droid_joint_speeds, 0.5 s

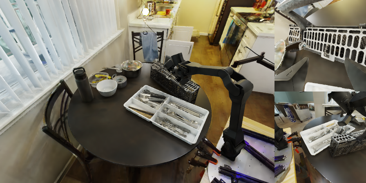R joints -18 108 86 -19 25 67, 476 -228 202, 53 -61 -59, -79 -11 -60, 52. Camera 124 561 733, 51 -58 -64, -76 -65 -2

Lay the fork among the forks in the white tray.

[-0.09, 0.32, 0.23, 0.08, -0.06, 0.07, 0.80]
